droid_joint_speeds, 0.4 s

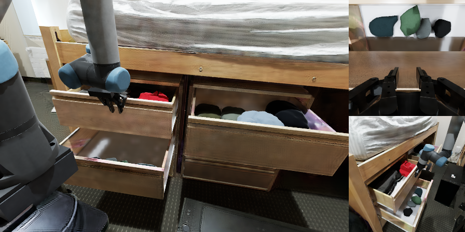R joints -185 -50 139 -193 -86 163, 451 113 -508, 25 5 -97, -21 98 0, 31. Camera -135 -374 -128, 83 28 -49, 34 -94 4

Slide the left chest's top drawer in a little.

[0.02, 0.01, -0.09, 0.08, -0.01, 0.02, 0.64]
